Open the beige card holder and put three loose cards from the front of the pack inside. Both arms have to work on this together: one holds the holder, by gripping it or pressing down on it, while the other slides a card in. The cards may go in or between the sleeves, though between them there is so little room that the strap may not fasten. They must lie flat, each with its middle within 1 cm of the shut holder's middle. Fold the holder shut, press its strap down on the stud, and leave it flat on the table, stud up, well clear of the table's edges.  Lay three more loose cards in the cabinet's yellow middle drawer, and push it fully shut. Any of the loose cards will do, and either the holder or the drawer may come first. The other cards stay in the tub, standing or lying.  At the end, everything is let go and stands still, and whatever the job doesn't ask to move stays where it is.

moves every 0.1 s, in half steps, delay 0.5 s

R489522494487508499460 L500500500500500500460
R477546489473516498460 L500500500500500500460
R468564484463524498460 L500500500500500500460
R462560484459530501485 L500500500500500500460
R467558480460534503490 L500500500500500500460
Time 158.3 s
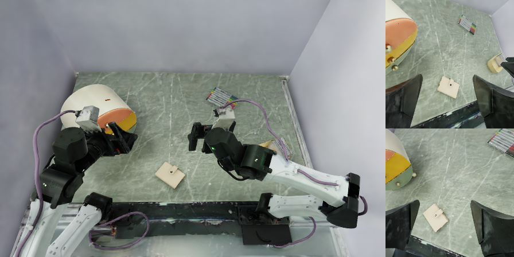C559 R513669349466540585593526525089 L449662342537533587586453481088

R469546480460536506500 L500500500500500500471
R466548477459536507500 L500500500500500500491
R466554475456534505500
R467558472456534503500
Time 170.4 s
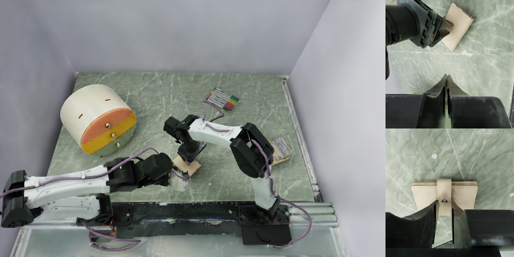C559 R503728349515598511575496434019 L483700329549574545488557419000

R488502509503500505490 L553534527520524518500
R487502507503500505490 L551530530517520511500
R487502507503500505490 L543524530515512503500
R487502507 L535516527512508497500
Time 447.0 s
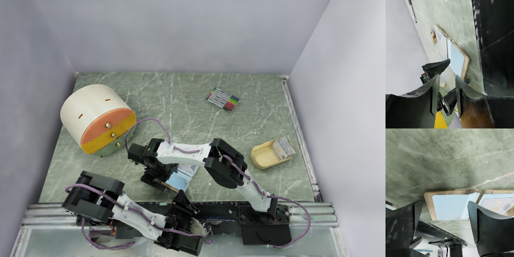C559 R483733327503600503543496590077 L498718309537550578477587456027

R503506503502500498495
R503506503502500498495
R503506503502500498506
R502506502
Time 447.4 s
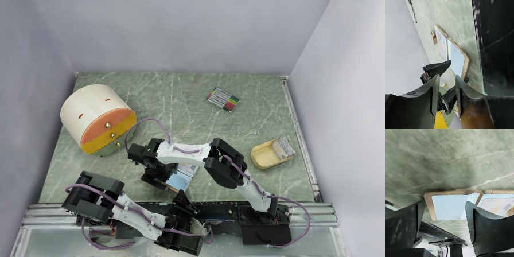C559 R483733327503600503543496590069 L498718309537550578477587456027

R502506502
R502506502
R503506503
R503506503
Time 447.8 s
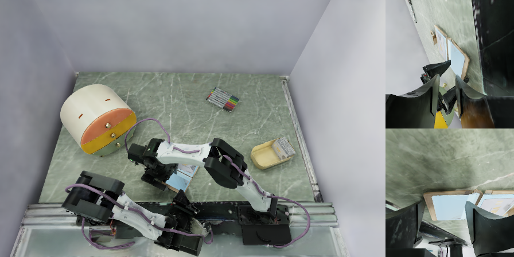C559 R483733327503600503543496590069 L498718309537550578477587456027

R503506503
R502506502
R502506502
R502500502496500501500
R503494503490500502500
R502490502483500506500
R502488502477500509500
R501486504472502512500 L498500502
R501484506468504515500 L497500503500504502500
R500484510468506515500 L491500506500506502500
R499484515469510517500 L488500509500510502500
R498484521471514517500 L486498513498512500500
R495486526471518517500 L487498515498514500500
R497486531473520516500 L489498515498516500500
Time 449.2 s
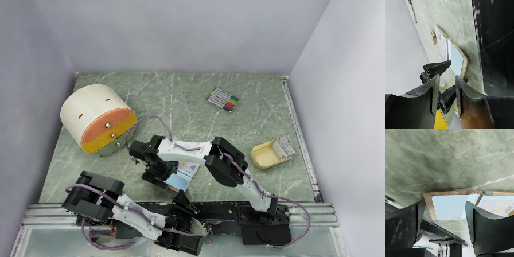C559 R483732327500600495543504590069 L498718309537550578477587456027

R495488536475520518500 L491500514498518500500
R493488536477520517500 L491502514497520503500
R492490537478518519500 L493502514497520503500
R491492533485514516500 L500500508498516500500
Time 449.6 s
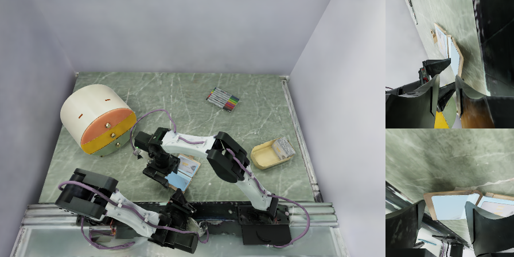C559 R483730328493598481545520587068 L495718311540550577474586457027

R491492533489514515500 L503500505498516500500
R491494535493512514500 L501502506498516500500
R492494537497512513500 L498504509498514502500
R490496539497514513500 L498502509498514500500
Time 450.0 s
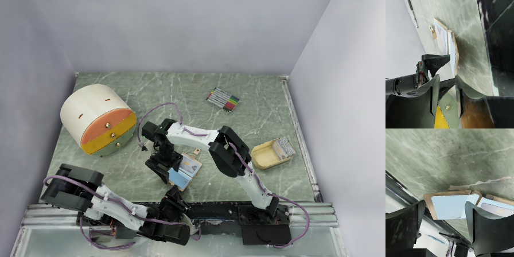C559 R483729330484594469552535578068 L491718314545551573471586458027

R490496541497514513500 L500502508498514500500
R490496539501512512500 L501504506498512500500
R490498537502510510500 L503504503498510500500
R490498537506510509500 L506504501498510500500
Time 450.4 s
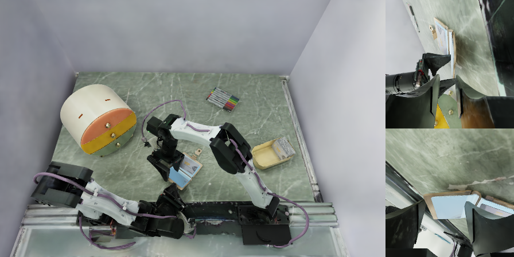C559 R483728332478590461554544572067 L490717315549552570468585459027

R491500535508508507500 L504504499498508500500
R491500533510506506500 L504504499
R491500533510506506500 L506504499
R491500533510506506500 L506506499
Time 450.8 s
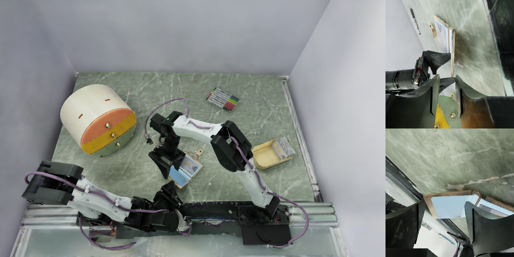C559 R483727333474587458556549566067 L489717317553552567466585461027

R491500533510506506500 L504506499
R492500530510504506500 L502506500
R492500528510502506500 L502504500
R491500526510500506500 L500504500
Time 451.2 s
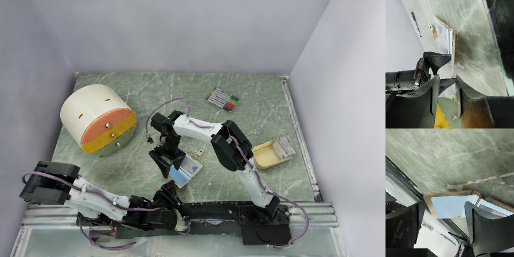C559 R483727334473586457557550565067 L489717317554553566464585461027

R491500524510500506500
R491500523510500506500
R491500523510498506500
R491500523510498506500
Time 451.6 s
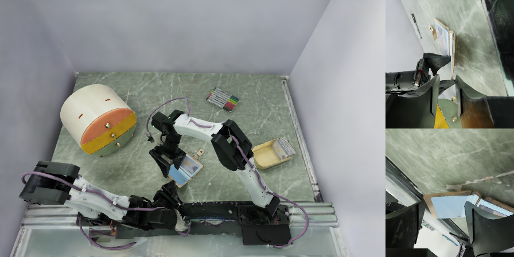C559 R483727334472586458559550564067 L489717317555553565464585461027

R490500521510498506500
R492500520510498506500
R492500520510498506500
R492500520510498506500
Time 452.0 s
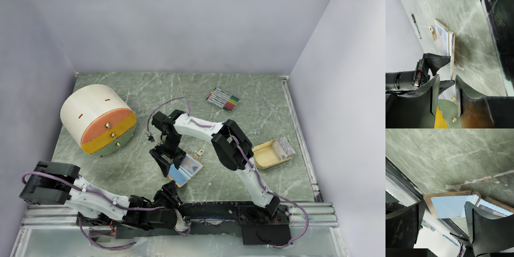C559 R483727335472586458559550563067 L489717317555553564464585461027

R492500520510498506500
R492500520510498506500
R492500520510498506500
R492500518510496506500
R492500518510496506500
R492500518510496506500
R492500518510496506500
R492500518510496506500
R492500518510496506500
R492500518510496506500
R491500516510496506500
R491500516510496506500
R491500516510496506500
R491500516510496506500
R491500516510496506500 L511510504
R491500516510496506500 L522518508
R491500516510496506500 L524518507
R491500516510496506500 L529510510
R491500516510496506500 L533500509498502490500
R491500516510496506506 L531500512498502490500
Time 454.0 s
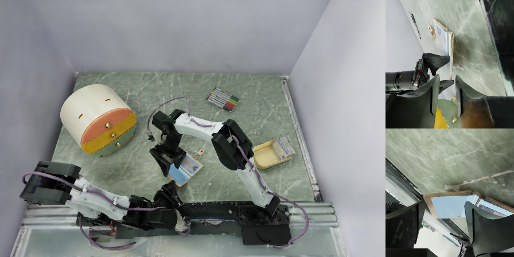C559 R483727335471586458560550563067 L489718317555553564464585461027

R491500516510496506500 L526498507496502493500
R491500516510496506500 L526498505496502493500
R491500516510496506500 L526498507498502492500
R491500516510496506500 L528500508498502492500
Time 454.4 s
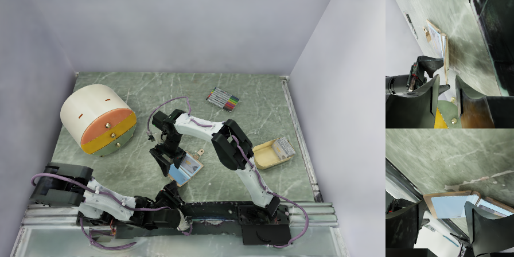C559 R483727335471586458560550563067 L490722319552555566461584461027

R491500516510496506500 L529500510498502492500
R491500516510496506500 L530496508498504490500
R491500516510496506500 L527492502498504490500
R491500516510496506500 L524488499498504490500
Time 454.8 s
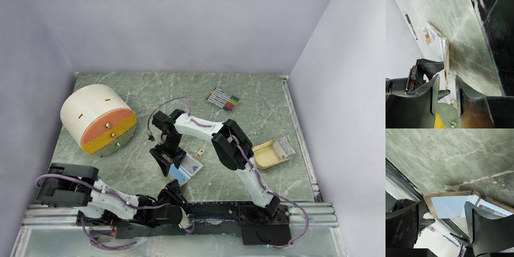C559 R483727335471586458560550563067 L492723321552555566461584461027

R491500516510496506500 L520488498498504492500
R491500516510496506500 L518488498498502492500
R491500516510496506500 L516490499498502492500
R491500516510496506500 L514490499499502494500
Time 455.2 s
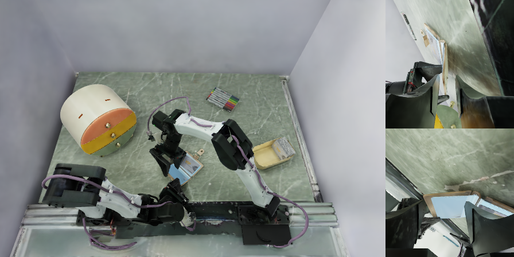C559 R483727335471586458560550563067 L493725322552555566461583461027

R491498516510496506500 L512492499
R491500516510496506500 L510492500
R491500516510496506500 L508492500
R491500516510496506500 L506494501
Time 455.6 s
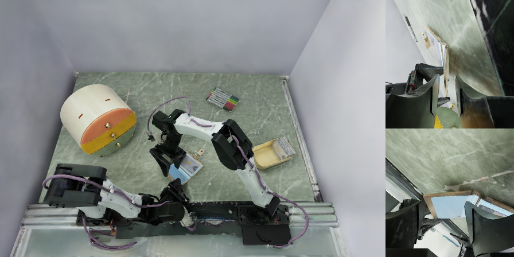C559 R483727336471586458560550563067 L494725322553554565462584461027

R491500516510496506500 L506494501
R491500516510496506500 L504496499
R491500516510496506500 L502496500
R491500516510496506500
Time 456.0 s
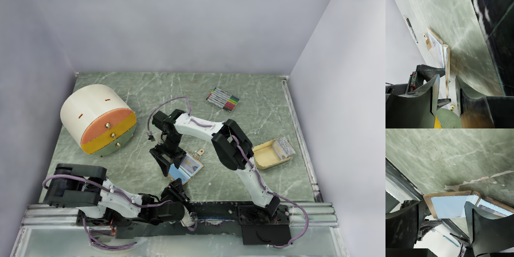C559 R483727336471586458560550563067 L495725322554554564462584461027

R491500516510496506500
R491500516510496506500
R494496511507498505514 L500500500500498500493
R496492509505498503514 L500500500500498500493
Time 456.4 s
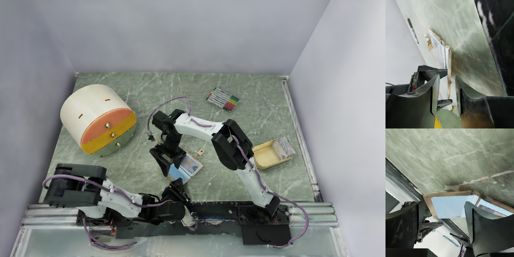C559 R483727336471586458560550563067 L496724322555554564463584461027

R495492507505498503511 L498500500500500500495
R498492500
R498492500 L496502499
R498492500 L496502499
R500484502 L496502501
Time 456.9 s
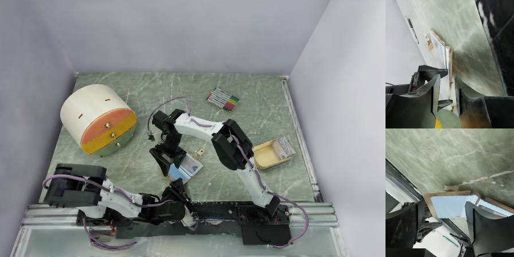C559 R483727336471586459560550563073 L496724322555554564463584461023

R501476504505496503500 L496502501
R503468505505496503500 L496502499
R505462505505496505500 L496502501
R513438505503496503500 L496502501
R522414506 L496502499
R540400514495504507500 L496502499
R557390508486512509500 L496502501
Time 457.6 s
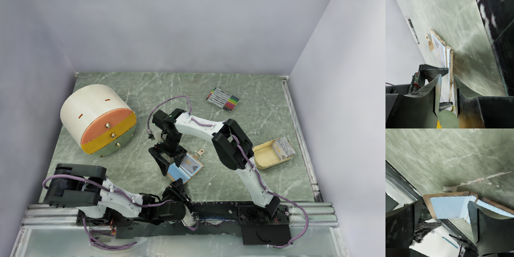C559 R483727337471587461559549564078 L496724322555553564464585461020

R552402487481512508500 L496502501
R557410481478518511500 L497494503490500510500
R560426475473522516500 L499486504481500518500
R552438464470520515500 L503484505479502517500
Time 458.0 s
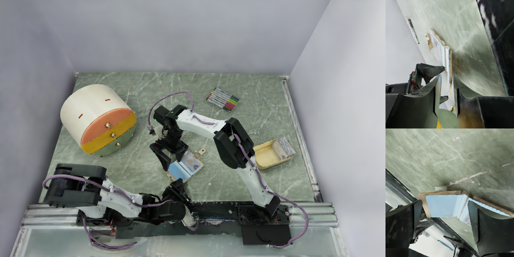C559 R484726344470590467559544568079 L496724322555553564464585461020

R550438477472524520500 L513480505473502518500
R545434490475526526500 L509492502469502525500
R532434479475522526500 L506498501471502525500
R532436489472518533500 L509496502469502525500
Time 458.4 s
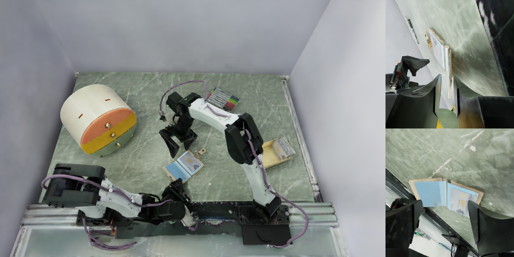C559 R493720354465590472565544562079 L495724323554555564462583460020

R531442493471514537500 L507502503466502530500
R519446484473508536500 L506504501469502525500
R522456487468502540500 L511506504467502528500
R517466484464496541500 L506512501466504530500
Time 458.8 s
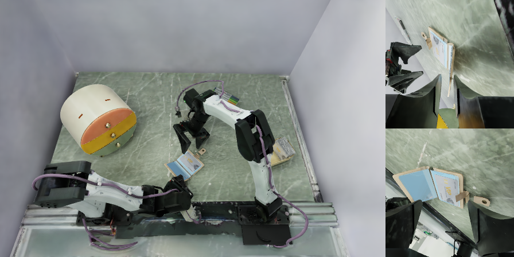C559 R503720358461588472571548552079 L496720324549564559456577453020

R505468474463494539500 L506514501469504529500
R490460465468494531500 L511508504467504530500
R476442454475496526500 L509508504464506532500
R466430454480496523500 L517506513464506530500
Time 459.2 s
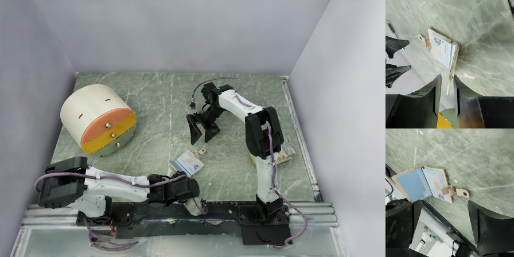C559 R513718367449582476571557541079 L499717327541577549450564442020

R463432453480498521500 L517508515469506527500
R464434455480498521500 L512512510474506522500
R464434455479498519500 L503514497479506519500
R466438458481498518500 L502512498483506514500
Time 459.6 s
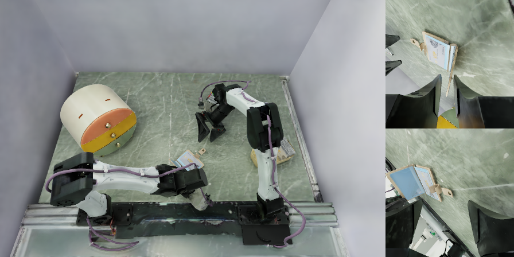C559 R520722371442576470566565537079 L501717329532587539444550434020

R474446463483500516500 L504510501486506511500
R483456471486502513500 L510508506488504511500
R492466483490504508500 L514508509488504509500
R498478490495504505500 L515508511488504509500
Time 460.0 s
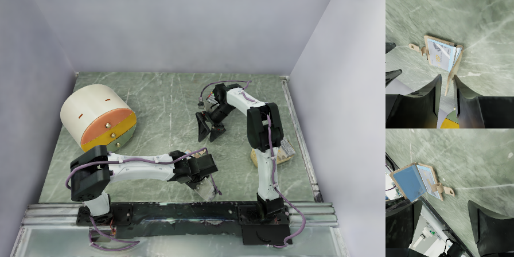C559 R519721370441574469564567537079 L504716333523593529440537429020

R501492496 L512508508490504508500
R502502500 L509508504491502506500
R502508500 L506508499491502506500
R504510499 L503508497493502506500
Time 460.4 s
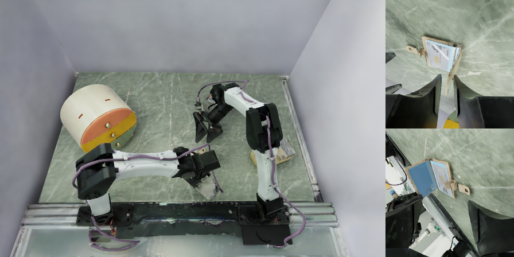C559 R515716366437569464560572534079 L505716334519595525438531428020

R504508499 L503508497493502504500
R504508499 L503510497493502504500
R502508500 L503510497493502504500
R500508502 L502508498495502503500
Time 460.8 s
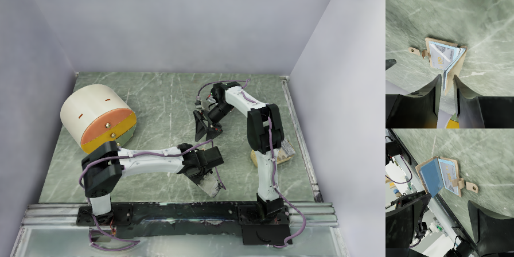C559 R515713365435567463558574533079 L506716335517596523438529427020

R500506502 L502504498
R501504504
R502504502
hold
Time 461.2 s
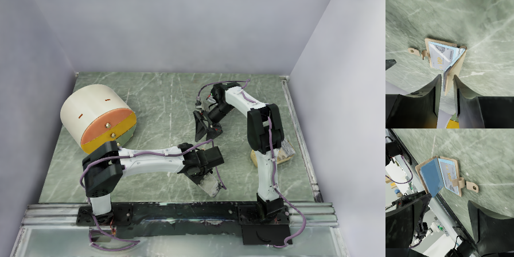C559 R515713365435567463559575532079 L506716335517596522437528427020

hold
hold
R502502500500498498492 L515502511503508497500
R502502500500498498492 L531504520505514495500
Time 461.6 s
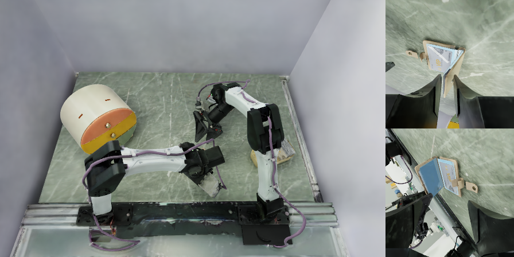C559 R515713365435567463559574532079 L507717335516597520436525427020

R502502500500498498484 L542510532514514487500
R502502502500500500484 L550512540522510479500
R502502500500500500484 L550512542527506472500
R500500500500500500485 L541516540529502471500
R509508502497502503490 L535520538527500474500
R517516504495506507495 L530520534524500477500
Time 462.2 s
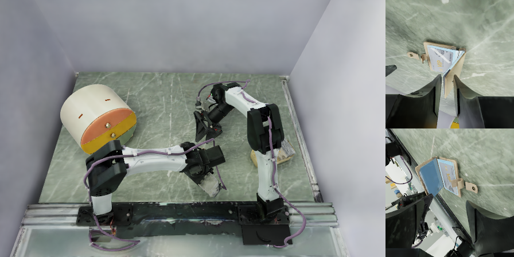C559 R515714365435567463559574532071 L508718336516597520434525429020

R524522507494508511500 L525522529524500478500
R528528508491510514500 L522522528524498478500
R516518509495508515500 L515516521521498481500
R506522507495504515500 L512516518519496484500
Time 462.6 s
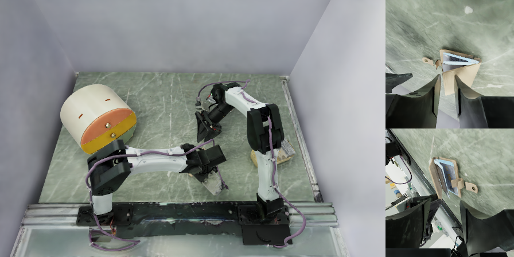C559 R515714365436567463559574532049 L514720340527592527435538435022

R498526502493502516500 L507518515515496486500
R496530501493502516500 L506518511515496486500
R498528500493504514500 L506514509512498489500
R498528500493504514500 L501514504511498494500
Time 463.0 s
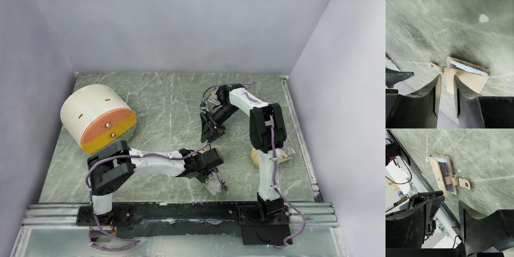C559 R519716366434566464559575529046 L517723343535587534438549439020

R496526501493504514500 L498520498507498496500
R494530501493502514500 L493524497505498497500
R494532499490502512500 L490530494
R496526499492502512500 L490528494
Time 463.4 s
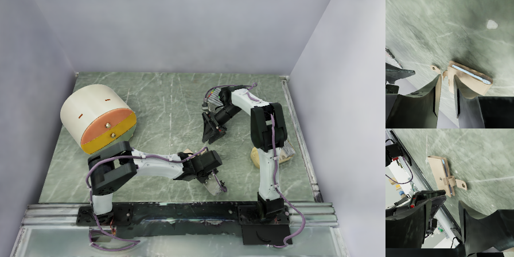C559 R520717366431563464556578528046 L518726345539583538441555441020

R496520499494502510500 L490528492
R496512501496502509500 L488528492
R496512501496504509500 L488528492
R496510499496504509500 L488528492
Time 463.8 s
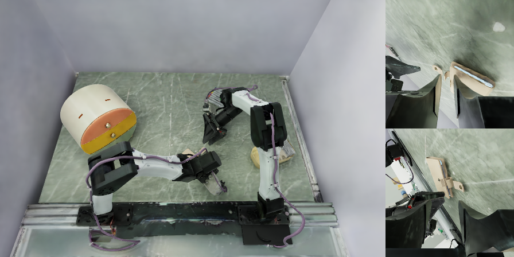C559 R521720367429561464554580527046 L519726346541581541443558443020

R496512499493504508500 L488528492
R496510501495502507500 L488526492
R496506501 L488526492
L488526492
